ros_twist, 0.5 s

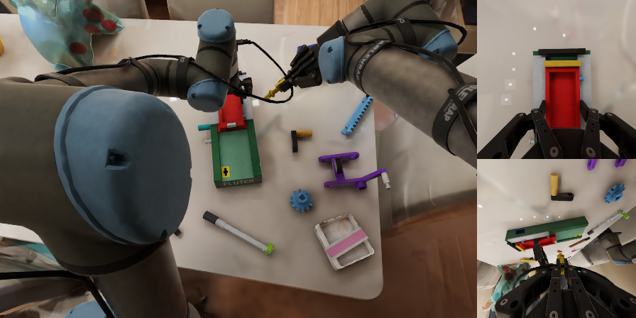R 576 24 207, -28 72 -64, -96 -21 18, 11. L 620 184 65, 18 5 -98, 26 -97 0, 70. Camera 84 12 758, 45 15 -88, 16 -98 -8

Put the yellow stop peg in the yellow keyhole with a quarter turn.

right_twist: {linear: {x: 0.000, y: 0.000, z: 0.000}, angular: {x: 0.00, y: 0.00, z: 0.00}}
right_gripper: {position: 0.000}
left_twist: {linear: {x: 0.014, y: 0.004, z: 0.000}, angular: {x: 0.00, y: 0.00, z: 0.00}}
left_gripper: {position: 0.030}
